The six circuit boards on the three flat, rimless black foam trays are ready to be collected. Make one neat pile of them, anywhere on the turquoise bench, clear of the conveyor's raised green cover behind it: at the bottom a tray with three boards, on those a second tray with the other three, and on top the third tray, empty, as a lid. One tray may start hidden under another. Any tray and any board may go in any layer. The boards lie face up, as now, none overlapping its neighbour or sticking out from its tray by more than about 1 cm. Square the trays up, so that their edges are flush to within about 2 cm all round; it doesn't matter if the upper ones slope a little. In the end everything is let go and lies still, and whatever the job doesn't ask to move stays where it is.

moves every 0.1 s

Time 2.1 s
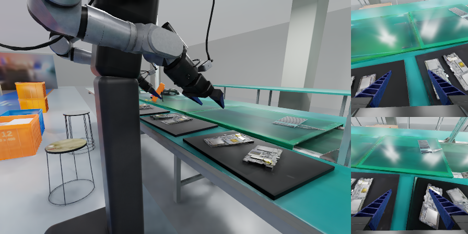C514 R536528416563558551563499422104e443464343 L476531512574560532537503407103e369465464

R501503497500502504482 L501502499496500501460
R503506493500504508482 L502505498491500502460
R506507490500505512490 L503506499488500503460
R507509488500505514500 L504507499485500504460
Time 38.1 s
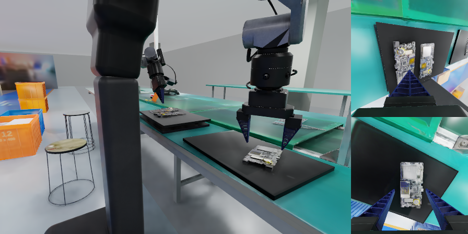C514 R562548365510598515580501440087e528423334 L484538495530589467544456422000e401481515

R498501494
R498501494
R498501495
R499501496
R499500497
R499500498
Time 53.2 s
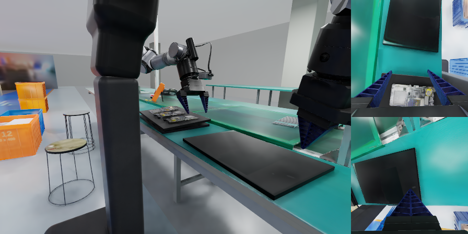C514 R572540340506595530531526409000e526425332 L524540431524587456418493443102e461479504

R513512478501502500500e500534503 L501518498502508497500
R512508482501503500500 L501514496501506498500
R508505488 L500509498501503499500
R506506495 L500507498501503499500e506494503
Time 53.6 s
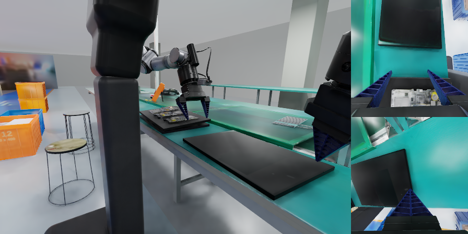C514 R575544334506595530529527408000e527435334 L524545430523587456414496449102e461479503

R503509498 L500507499501503499500e507493505
R501510499 L500507502501503499500
R501508498501500500500 L500506501
R501506498 L500505501501502499500
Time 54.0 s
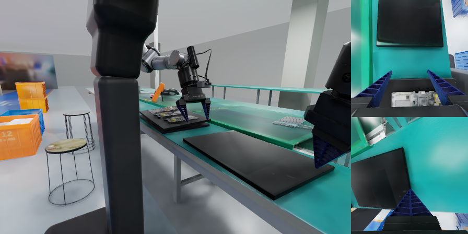C514 R575547334506595531529528408000e527441336 L524547430522587456412498452102e463477504

R502505498 L499505500
R502505499 L500504499500502499500
R501506500 L500504499e505495503
R501504499 L499504499e506494503
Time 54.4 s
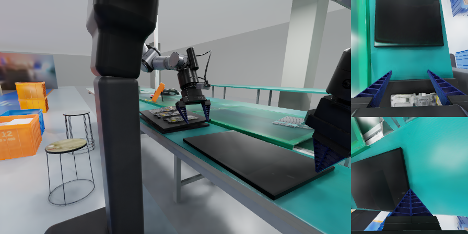C514 R576549333506595531528529408000e528444338 L524549430522587455411499454102e463476505

R501502499 L500502502
hold
hold
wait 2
R499506501
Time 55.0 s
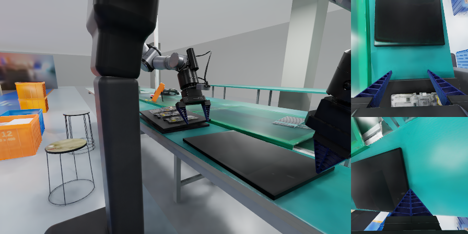C514 R576550333506595531529528408000e528445338 L524549431522587455411499454102e464476505

R499511503
R499513503
R499513502
R498511502
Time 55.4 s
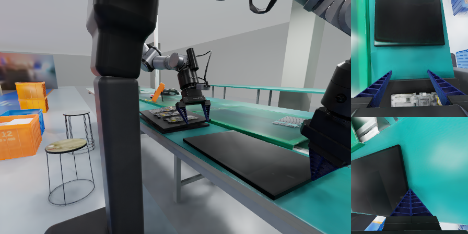C514 R575555335506595532529529409000e528449341 L524549431522587455411499454102e464476505

R499509503
R499505502
R498502504
R495501507501500501500
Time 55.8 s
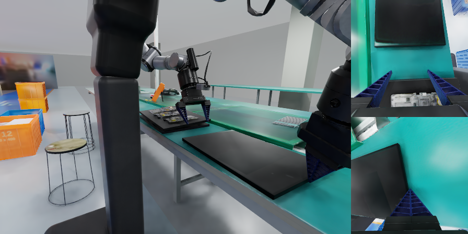C514 R575557336507595531529528409000e528450341 L524549431522587455411499454102e464476505

R493501509503500502500
R493501512504499502500
R492501514504498502500
R491501516505498502500
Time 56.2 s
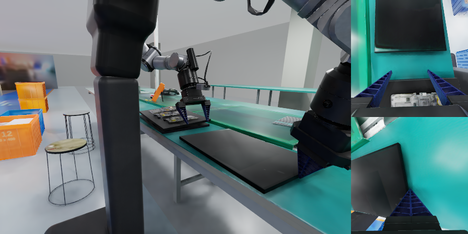C514 R572557341504593536530534411000e527450340 L524549431522587455411499454102e464476505

R490500517506498502500
R491500516505498501500e494503496
R491501515505498501500e494504496
R495500512504499501500
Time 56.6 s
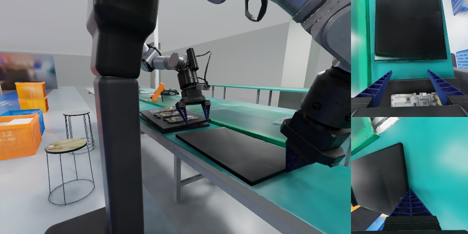C514 R569557347501590543532540414000e526451339 L524549431522587455411499454102e464476505

R496500508502499501500
R496500508502499501500
R496500508503499501500
R497500504
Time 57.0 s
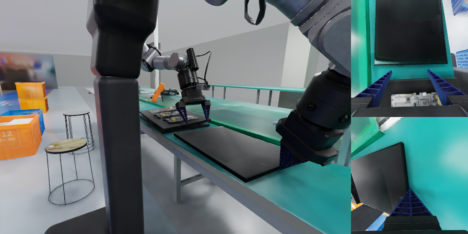C514 R567557350498589546533543416000e526451339 L524549431522587455411499454102e464476505

R499500503
R498500505501500500500
R498500504
R500500499
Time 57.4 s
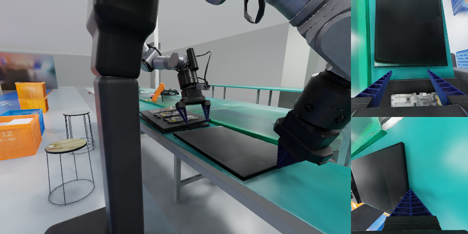C514 R566557351498589546533544417000e525451339 L524549431522587455411499454102e464476505

R502499496e499509505
R503499496e499509505
R503499499
hold
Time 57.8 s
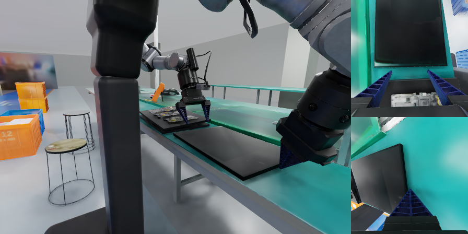C514 R567557350498588547533544417000e525453340 L524549431522587455411499454102e464476505

hold
hold
L499506500
R499500499 L499512501
R498500499 L498516502
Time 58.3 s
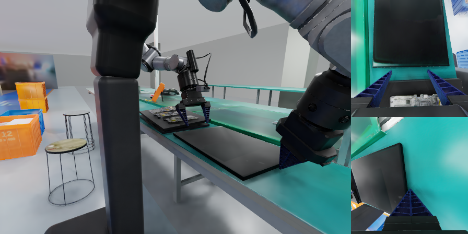C514 R567557350498588547533545417000e525453340 L524552431523587455411500454102e464476505

L498516501
R500500501 L499512500
R500500502 L499509499
R499500503 L500505498e505496499
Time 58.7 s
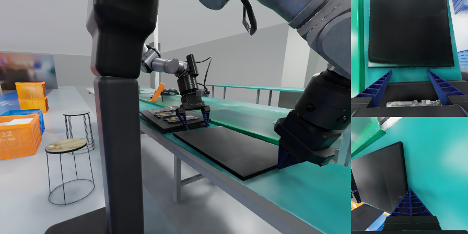C514 R566557351498589546533544417000e524452339 L524556430522586455411499454102e463477503

R498500504 L501503497e507495499
R497500506 L503501498
R497500506 L503501496
R497500507 L502499494
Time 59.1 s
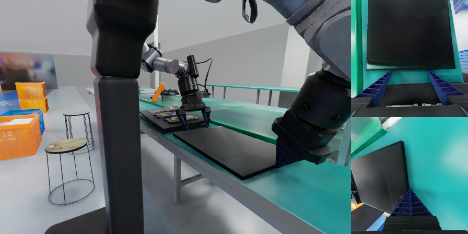C514 R566557352499589546533544416000e523450337 L524557430522587456411499454102e465476503

R497500509 L502496492
R496500510 L502495491
R495500512e494501496 L503494490
R495497512e495500496 L503491490e508493500
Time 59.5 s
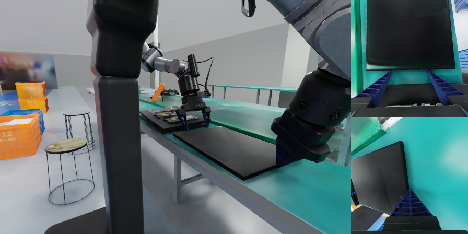C514 R566557352500590544533541415000e522448335 L524556429521588458411499454102e466476502

R495494512503499501500 L503489491e508492502
R495484511503499501500 L504478491498501498500
R495474510503499501500 L504467490497501498500
R495470510503499501500 L504462490497501498500
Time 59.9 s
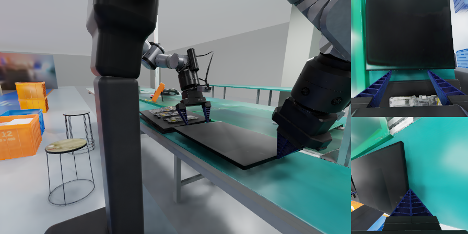C514 R566549352500590544533542415000e521442331 L524549430521588458411499454102e468472505

R495471511503499502500 L504463490498501498500
R495484510 L504475490497501498500
R495495511 L504488490497501498500
R493499511 L502494491
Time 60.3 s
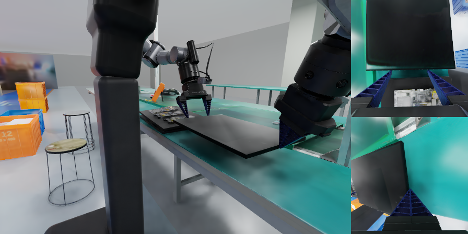C514 R566544352500590544533542415000e520436329 L524543429521588458411499454102e470470507

R494499511 L502494491
R495499511 L502494490
R495499511 L503494490
R495499511 L503494491
R495499511 L503494491
R489497519 L497492500
R483494526 L492490509499501499500
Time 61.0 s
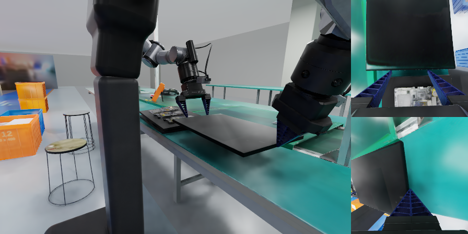C514 R564543354500590545533542415000e520434329 L523542432521588458411500454102e468469509

R478493534502498502500 L486488516500501500500
R476493537502498502500 L484487519500501500500
R476494535503498502500 L485489518500501500500
R476495535502499502500 L485491517500501500500
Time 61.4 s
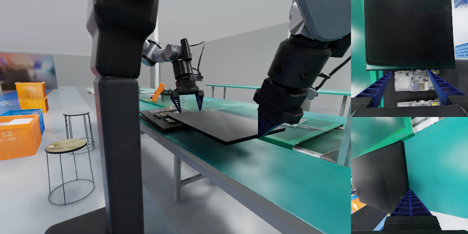C514 R558541365499590545534542416000e520426328 L516540443520590462411500454102e463467518

R476496537502499502500 L484491519501500500500
R476496535503498502500 L485492518
R476497535502498503500 L485493518500501499500
R476498537502499503500 L485495520501501499500
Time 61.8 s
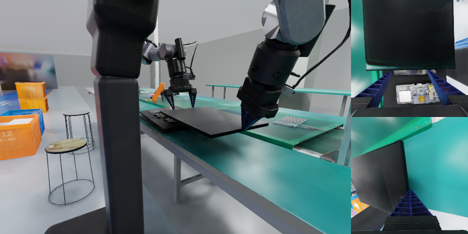C514 R550540377498589545533543416000e521422328 L509538454519592465411501454102e456464527

R478498535502499502500 L486496518e481499514
R477498535502498502500 L486496518500501500500e479498513
R477498538502498501500 L484495521501500500500
R479498536502498501500 L486496519
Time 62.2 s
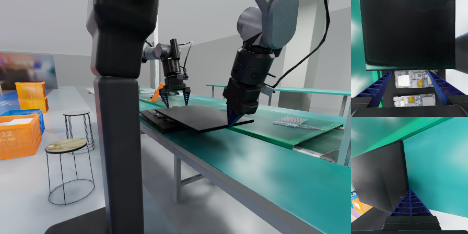C514 R543540388497590544534543416000e522423330 L502538466518593469411502454102e448461533

R478497537503498502500e502510501 L486497520501501500500
R478497538503499502500e502512501 L485496521
R479497536503499501500 L486496519501501499500
R479496536 L486497518501500500500
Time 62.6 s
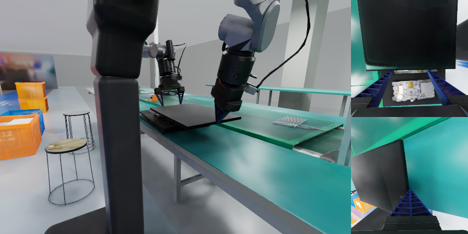C514 R536541400496589545534543416000e524427331 L495538477517595473411502454102e439457539

R478496538502499502500 L485497520501501500500
R478495538502498502500 L486497519
R478496537503498501500 L486497519500501499500e476491508
R476495539503499501500 L485497520501500499500e476491507
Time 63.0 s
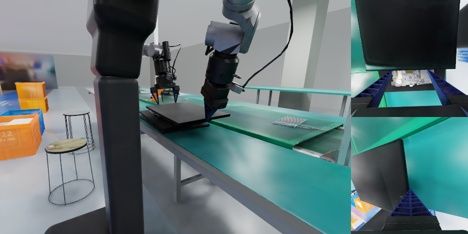C514 R529541411495590544534543416000e525434333 L487538489516596476411503454102e430451543

R477495537503499502500 L485498518501500500500
R478494537503498501500 L487498519
R478495538502498501500 L487497520500501499500
R478494537503498502500 L487498518501500500500
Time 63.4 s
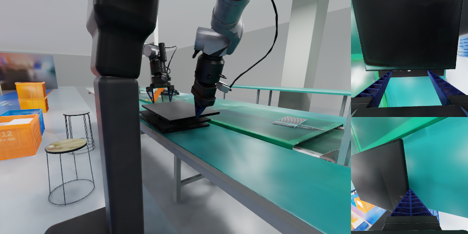C514 R521541423494590544534543417000e526445337 L480538501514597480411504454102e421444546

R478495536503499501500e497533513 L487498517500500500500
R476497537503499501500e495536516 L486499519500501499500
R480495531504499502500 L490500514
R488499520503499502500 L497505502
